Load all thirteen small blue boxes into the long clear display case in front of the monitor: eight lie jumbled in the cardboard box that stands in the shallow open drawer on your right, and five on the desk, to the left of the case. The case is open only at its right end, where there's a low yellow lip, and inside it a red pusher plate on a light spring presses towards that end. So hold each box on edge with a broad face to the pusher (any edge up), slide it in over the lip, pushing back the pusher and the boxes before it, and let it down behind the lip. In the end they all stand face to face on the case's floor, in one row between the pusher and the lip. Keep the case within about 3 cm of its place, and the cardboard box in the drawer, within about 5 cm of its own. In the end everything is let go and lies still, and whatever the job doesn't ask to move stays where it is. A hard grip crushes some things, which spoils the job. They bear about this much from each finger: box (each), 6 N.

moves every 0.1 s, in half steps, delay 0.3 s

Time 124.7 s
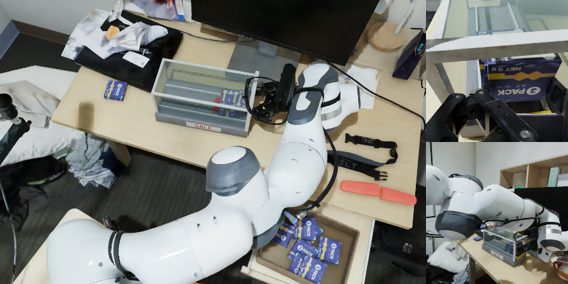C565 R526758408417549526530502595065e515678304

R502522498506500501500
R504524498
R502522502
R502518504506502501500
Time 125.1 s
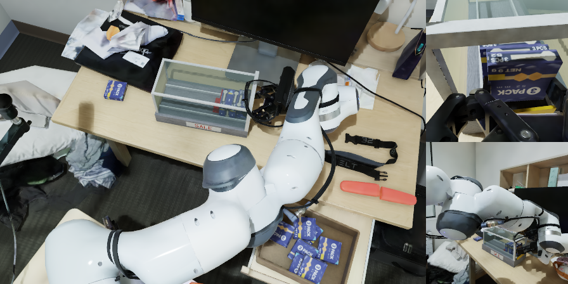C565 R527760407417550525530502595065e514678305

R499516506506502501500e495512506
R499514506506502501500
R499514506506500501500
R499512506
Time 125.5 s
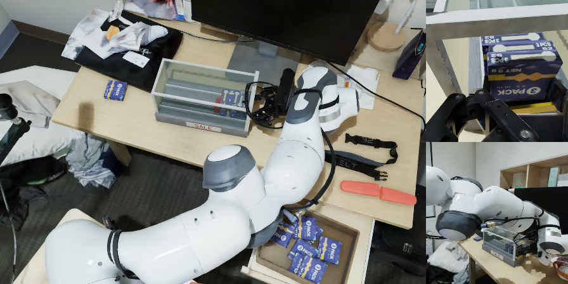C565 R527761407417549525531503595065e514679305

R499510506
R499508506
R499506506
R502504504
